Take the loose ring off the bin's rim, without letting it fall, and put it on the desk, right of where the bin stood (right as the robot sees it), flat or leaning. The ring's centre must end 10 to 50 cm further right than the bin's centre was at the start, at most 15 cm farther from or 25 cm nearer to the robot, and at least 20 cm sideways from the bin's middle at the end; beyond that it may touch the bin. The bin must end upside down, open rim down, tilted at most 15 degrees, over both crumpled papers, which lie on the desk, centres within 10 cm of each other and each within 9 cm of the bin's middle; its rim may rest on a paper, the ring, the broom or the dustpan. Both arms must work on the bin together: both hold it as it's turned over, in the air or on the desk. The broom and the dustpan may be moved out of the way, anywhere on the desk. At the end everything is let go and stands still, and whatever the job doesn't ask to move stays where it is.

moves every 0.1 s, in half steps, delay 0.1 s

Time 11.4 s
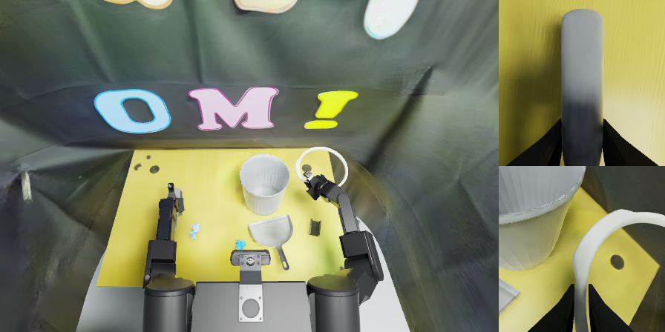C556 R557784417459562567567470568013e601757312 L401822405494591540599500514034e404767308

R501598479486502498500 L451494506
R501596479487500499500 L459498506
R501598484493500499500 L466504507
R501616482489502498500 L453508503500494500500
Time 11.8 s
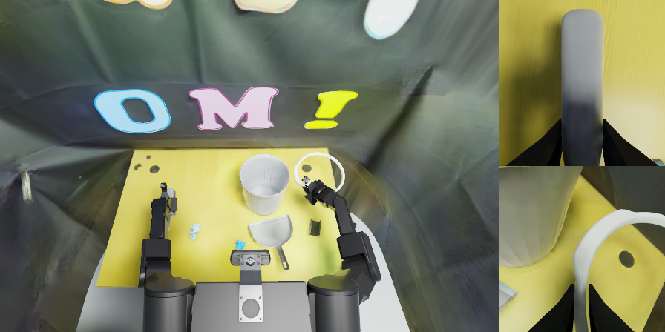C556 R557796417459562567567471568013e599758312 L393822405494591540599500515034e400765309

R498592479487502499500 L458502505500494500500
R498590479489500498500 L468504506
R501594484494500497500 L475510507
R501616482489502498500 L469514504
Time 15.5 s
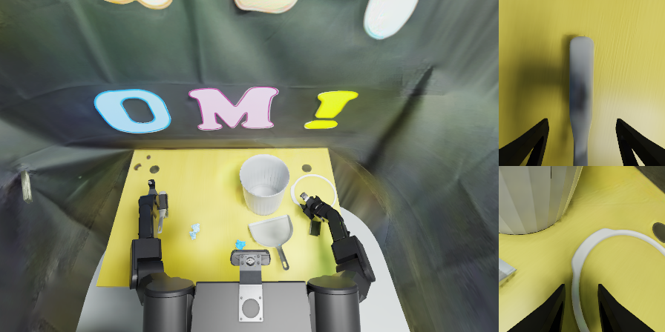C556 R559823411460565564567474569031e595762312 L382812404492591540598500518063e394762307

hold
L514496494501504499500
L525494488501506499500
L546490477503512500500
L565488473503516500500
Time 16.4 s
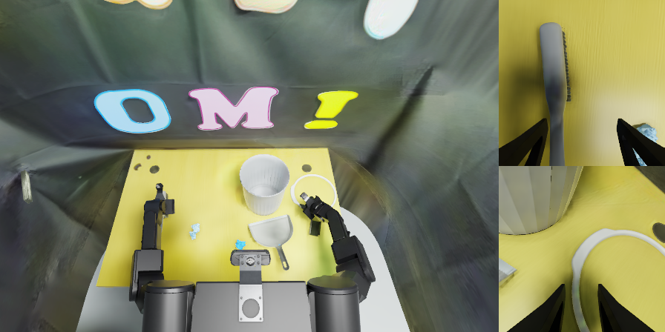C556 R558823411460565564567474569031e595762312 L394808397497590543600500507066e395766297

L566494482504512498500
L567498480504512498500
L577500476504516498500
L591506467503520497500
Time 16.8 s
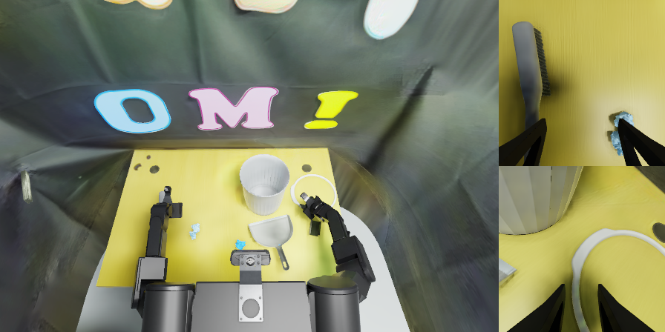C556 R558823411460565564567474569031e595762312 L405806392502589546600498499068e397769292

L567508478501514499500
L564508480501512499505
L570512477503514500505
L588520467504518498500
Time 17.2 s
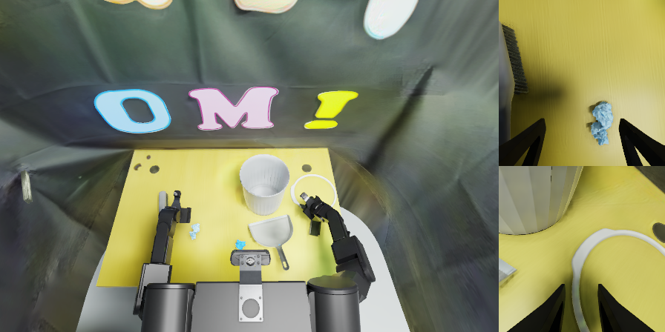C556 R558823411460565564567474569031e595762312 L416806388506588547600498491071e400772287

L568520473500514497500
L563516476501514499500
L567512480504514498500
L585522467503518497500
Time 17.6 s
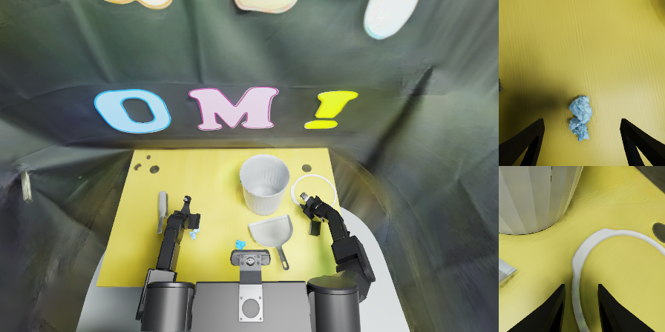C556 R558823411460565564567474569031e595762312 L426809383510587548598498482072e403774283

L570522472500514497500
L564518475501512499506
L568514476506514500506
L589520465503518497500
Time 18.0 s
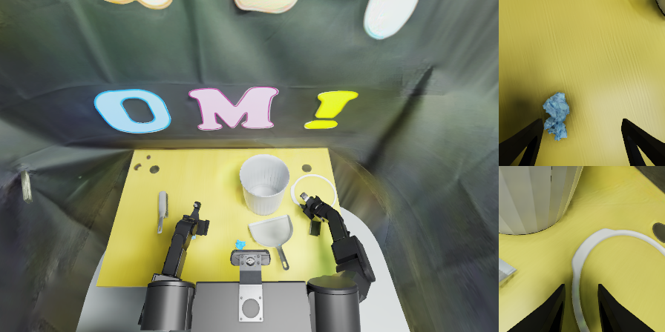C556 R558823411460565564567474569031e595762312 L437812378515586549597499474075e405776280

L568518470500514497500
L563514476501512499500
L566514476504514498500
L589520465503518497500
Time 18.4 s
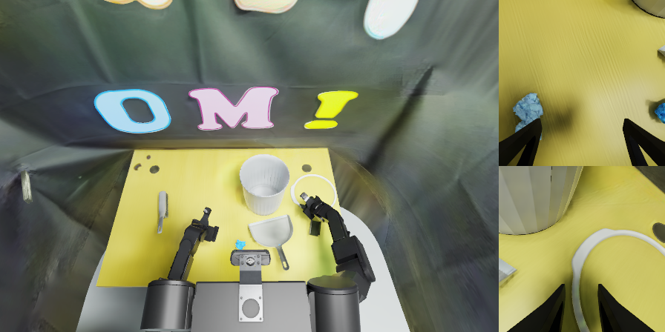C556 R558823411460565564567474569031e595762312 L447815373519585550594499466077e408777277

L568518470500512497500
L567514475501512496505
L570514475504514498505
L585520464503518497500
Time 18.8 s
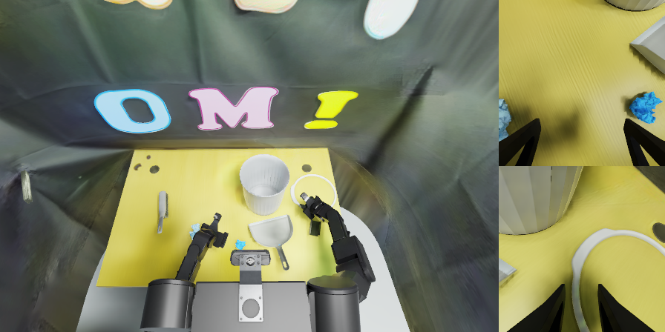C556 R558823411460565564567474569031e595762312 L458818369523584550591500458080e412779274

L570516469501514496500
L554512477501510499500
L549508482503510500500
L556510478500510497500
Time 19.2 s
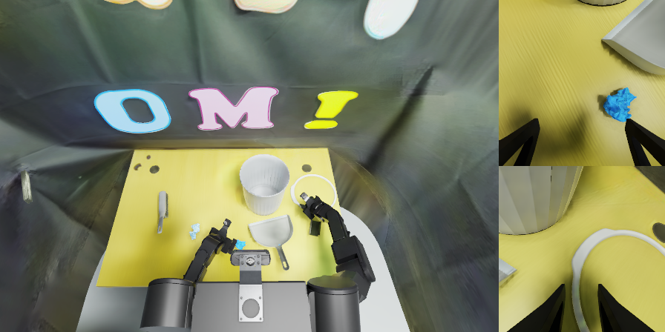C556 R558823411460565564567474569031e595762312 L468820364527583549587500451081e415780273

L550510478500510497500
L542510484501508499500
L535510486500506500500
L532510486
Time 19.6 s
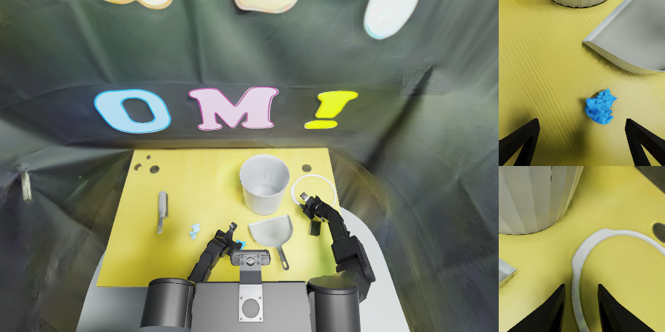C556 R558823411460565564567474569031e595762312 L474821362530582549585500447081e417781272

L531508487499506499500
L528508488
L529510489
L529510489501504499500
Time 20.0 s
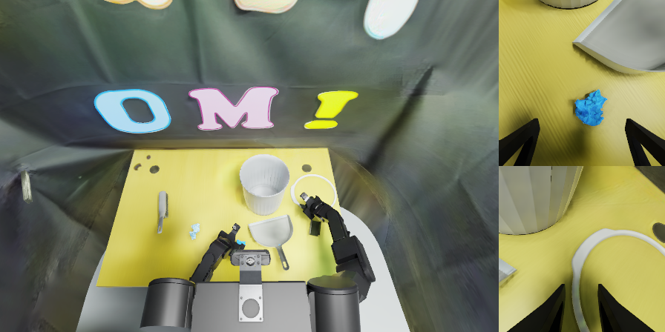C556 R558823411460565564567474569031e595762312 L477821360532582548584500445081e418781272

L525510488
L515512489
L511510494
L511508494
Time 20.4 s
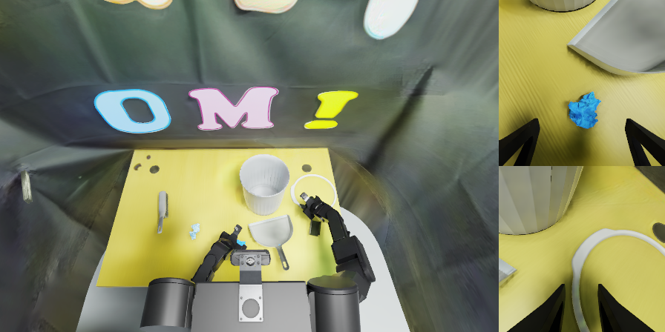C556 R558823411460565564567474569031e595762312 L479821360533581549583500444081e418781272

L511508494
L511508494
L510508495
L508504497
L504502498
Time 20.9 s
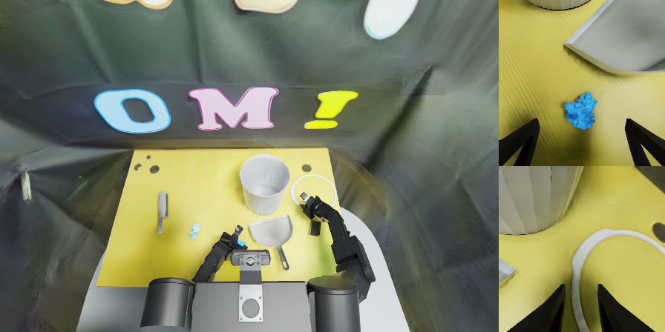C556 R558823411460565564567474569031e595762312 L480822359533581548583500444081e419781272

hold
hold
hold
L500506500
L501512501
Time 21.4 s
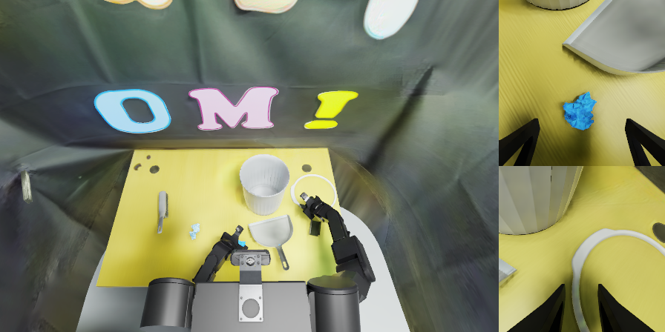C556 R558823411460565564567474569031e595762312 L480822359533581548583500444081e419782272

L502524504
L502532507
L502542510499500501496
L501544514
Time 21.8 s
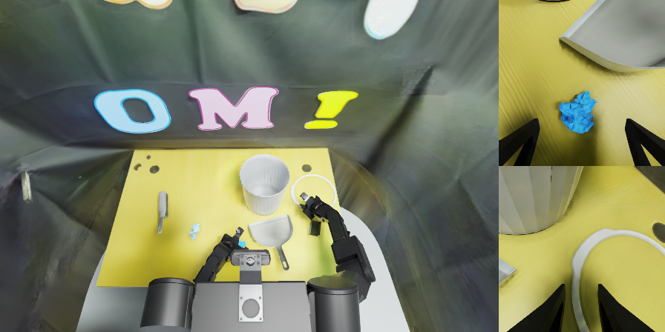C556 R558823411460565564567474569031e595762312 L481828359533581548583499444081e420782272

L502540518500500500494
L500532524
L500518524
L501510520
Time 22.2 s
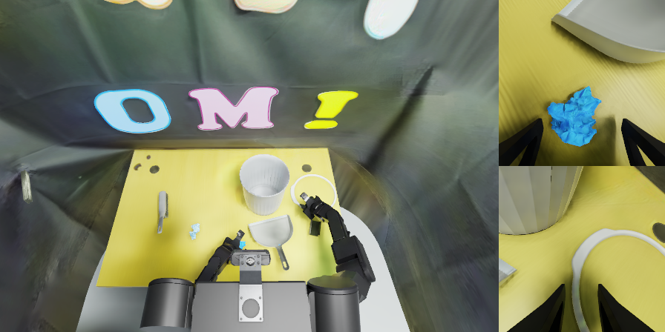C556 R558823411460565564567474569031e595762312 L481837359533582547583499444074e421782273

L502500518501500501495
L499492521503500500495
L501490520503500500491
L499492516503500500491
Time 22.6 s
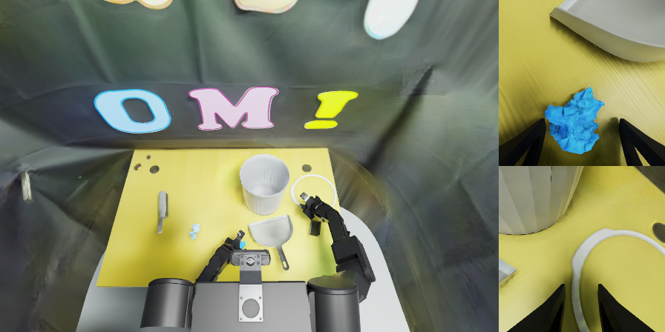C556 R558823411460565564567474569031e595762312 L481838359533582547583499444068e422782274

L501490517503500500491
L499492516503500500491
L501490514503500500491
L500494508501500499491
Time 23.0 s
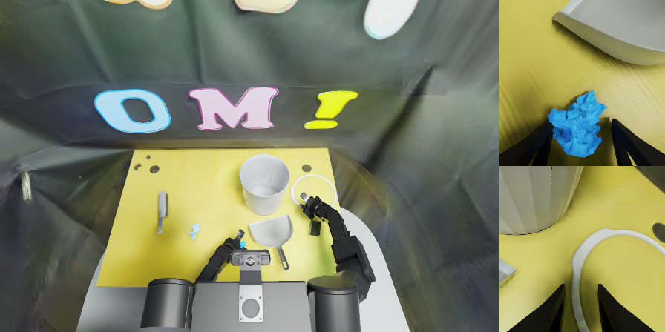C556 R558823411460565564567474569031e595762312 L481838360533582547583499444053e422782275

L502496504501500499491
L499498504500500500491
L500498503500500500491
L499498504501500501491
